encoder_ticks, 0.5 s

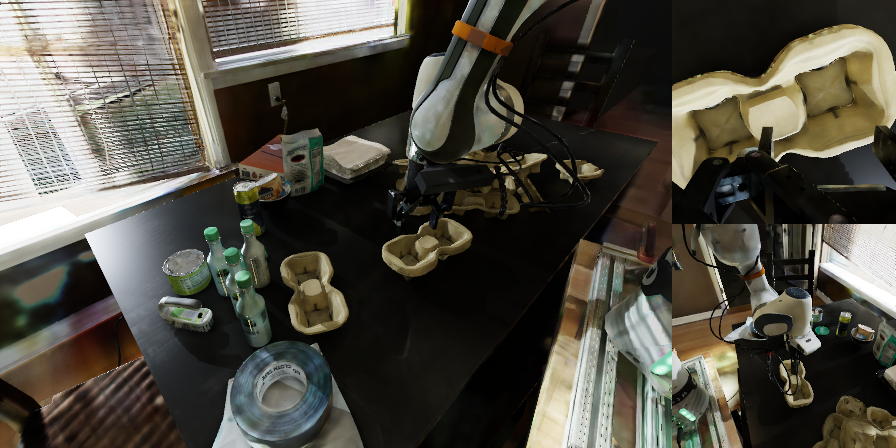R joints -4 14 -3 -152 13 167 20, 416 -58 102, 2 3 -100, 61 79 4, 75. Camera 199 506 540, 50 -64 -58, -80 -59 -4
2005,2206,2014,316,2196,3945,2275,75

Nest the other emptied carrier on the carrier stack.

2108,2222,2006,362,2280,3923,2597,74
